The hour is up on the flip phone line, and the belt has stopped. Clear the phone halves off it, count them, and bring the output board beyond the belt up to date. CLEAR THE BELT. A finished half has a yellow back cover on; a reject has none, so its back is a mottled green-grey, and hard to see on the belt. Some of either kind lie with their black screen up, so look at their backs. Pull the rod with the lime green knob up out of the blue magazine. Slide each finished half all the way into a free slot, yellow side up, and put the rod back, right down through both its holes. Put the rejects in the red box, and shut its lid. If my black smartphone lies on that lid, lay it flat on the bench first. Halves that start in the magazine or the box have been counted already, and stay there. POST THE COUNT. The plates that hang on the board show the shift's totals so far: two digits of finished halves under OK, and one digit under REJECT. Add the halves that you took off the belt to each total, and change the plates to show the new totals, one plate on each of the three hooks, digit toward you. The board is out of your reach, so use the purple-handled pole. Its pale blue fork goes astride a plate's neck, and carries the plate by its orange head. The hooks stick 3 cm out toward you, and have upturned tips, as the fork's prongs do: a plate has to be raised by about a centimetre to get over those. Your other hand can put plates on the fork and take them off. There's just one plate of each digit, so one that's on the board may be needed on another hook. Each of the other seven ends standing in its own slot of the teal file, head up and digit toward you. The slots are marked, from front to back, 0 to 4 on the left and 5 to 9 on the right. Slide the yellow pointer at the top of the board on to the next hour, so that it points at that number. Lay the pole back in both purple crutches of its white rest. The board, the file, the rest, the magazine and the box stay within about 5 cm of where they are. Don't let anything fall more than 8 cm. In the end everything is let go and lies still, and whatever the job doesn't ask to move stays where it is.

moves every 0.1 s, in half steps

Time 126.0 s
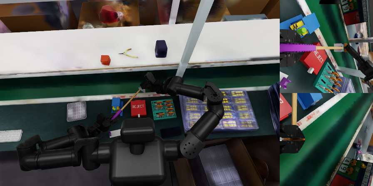C562 R498779417444569545562500578005e599700341 L453787356551555566578501438020e359706272

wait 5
R500488500
R500478500
R501482503
R503492504
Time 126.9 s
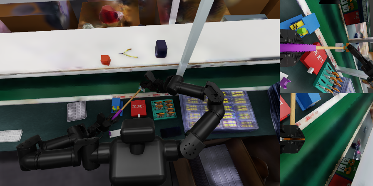C562 R498776417444569545562500578005e599699341 L453787356551555566578501438020e359705272

L486500482
L474500466
L469504461
L475502464
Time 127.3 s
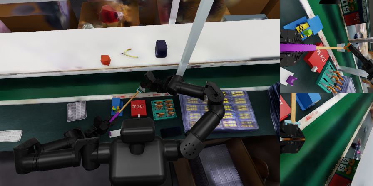C562 R498776417444569545562500578005e599699341 L448787350551555566578501438020e360700268

R500478500 L485502480
R500456500 L494504493
R518440495502486501496
R537442487502472501496
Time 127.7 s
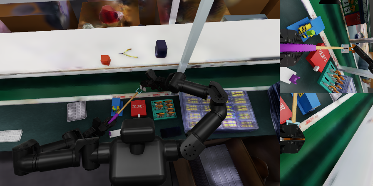C562 R500768415440570539555501583005e602696337 L447787348551555566578501438020e361698267

R572446474503458499496 L500482515500496500490
R591452456503446499496 L498466532500492500490
R595470434502452501496 L500444571503486499490
R580488409502460501496 L501436598503480499490
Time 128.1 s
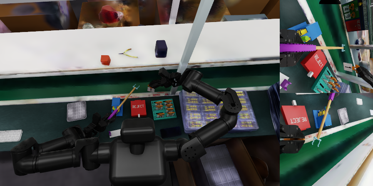C562 R514760405430569518525500597005e612694326 L446783355547557568583499444020e361697267

R563504388500466500496 L506448620506476501490
R556506385500470500496 L506468629508472502490
R552508385500470500496 L502482633506472501490
R547508390501472503496 L499486634504472500490
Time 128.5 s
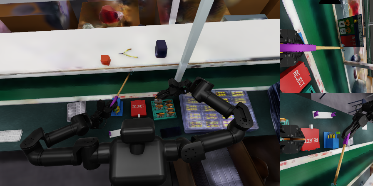C562 R527761381429570500500500600005e622701309 L447777379532556576592500462020e360713280

R534528419501480503496 L497486638504470500490
R524548445500488500496 L497488638504468500490
R513570468498492499496 L496494635504468500490e559600592
R503580488 L495500633502470501490e569596588
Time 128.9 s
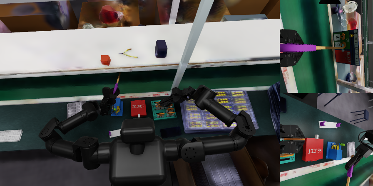C562 R532771369428569493488498599005e625707300 L447777410511555583599501486020e370735302

R502586496 L492536616501472498490
R501586494 L491566600503476499490
R501568494 L492586565499482502490
R502550492 L496588542497488501490
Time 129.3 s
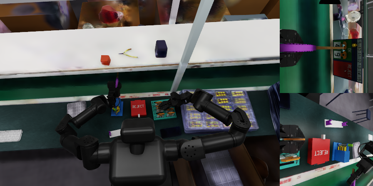C562 R532785369428569492489499599005e624707304 L446790428499554584600500501020e382748312

R502526496 L496564527498492499490
R502512496 L495544515
L496518509
L498506504e508510497
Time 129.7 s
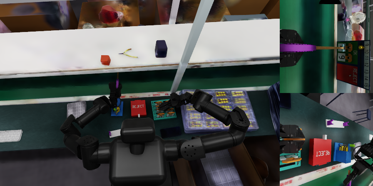C562 R532787368429570492489500599005e624708305 L446798431497555584600500503020e386752313

Le506510496
L499496502
L496494503
L498496504
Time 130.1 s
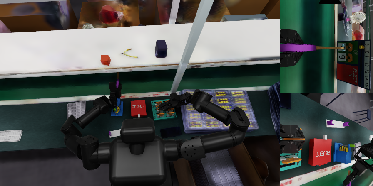C562 R532788368429570492488500599005e623707305 L446798431497555584600500503020e387753313

L499496502
L499496502
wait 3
R500504500
R500506500
R498508499
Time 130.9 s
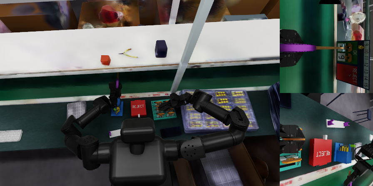C562 R532788368429570492488499599005e623708306 L446798431497555584600500503020e387753313

R498508499
R501508498
R503508499
R500508500
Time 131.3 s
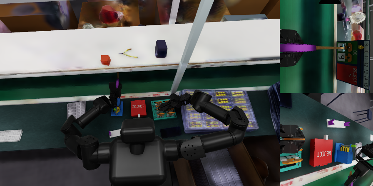C562 R532790368429570492488499599005e623708307 L446798431497555584600500503020e387753313

R500508500
R500508500
R500508500
R500508500
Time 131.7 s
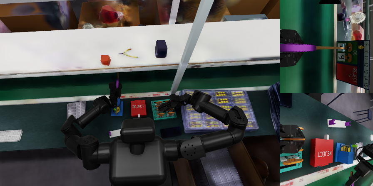C562 R532792368429570492488499599005e623708307 L446798431497555584600500503020e387753313

R500508500
R501506498
R501506498
R500508500
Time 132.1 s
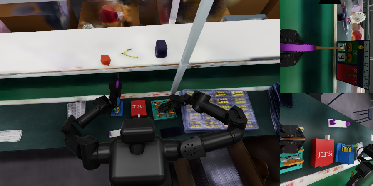C562 R532793368429570492488499599005e623708308 L446798431497555584600500503020e387753313

R500510500
R500508500
R500504500498500499514
R500500500498500499510
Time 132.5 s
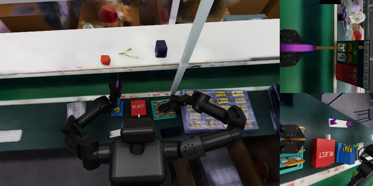C562 R532794368429570492488500599009e622708309 L446798431497555584600500503020e387753313

R500498500500500500507
hold
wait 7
R500480500 L497500507
R500458500 L495500515
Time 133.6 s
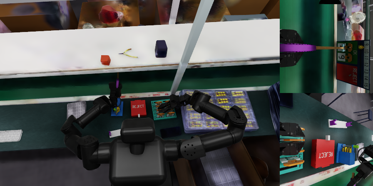C562 R532792368429570491488500599013e623708307 L446798432497555584600500503020e387753313

R504442502 L492498521
R510436502 L492498521
R550460492501502503517 L493498519
R586484485501502503517 L495500520
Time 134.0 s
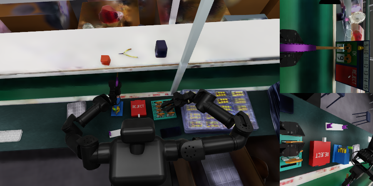C562 R539782366429569490487500599021e625709298 L445798435497555584600500503020e388753315

R601502483500504500512 L495498524
R593500486500504500505 L497498525
R568500492 L498496523
R546502497 L497494521
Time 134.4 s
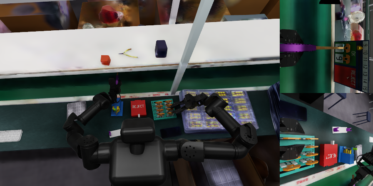C562 R555782363428569491488500599029e627712287 L444797440497555584600500503020e390752318

R521502497 L496486514
R507504499 L497478505
L499474502
L499474502
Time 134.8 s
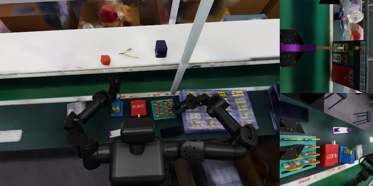C562 R557782363428569492489500599029e627713286 L444794441497555584600500503020e390751319

L499482493
L498490481
L499498473e492510479
L500502471e492512479
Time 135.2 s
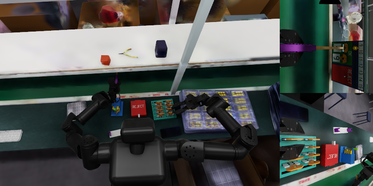C562 R557783362428569492489500599029e627713286 L444792437497554584600500503020e388752316

L502502463
L501502456
L528500460
L553500467
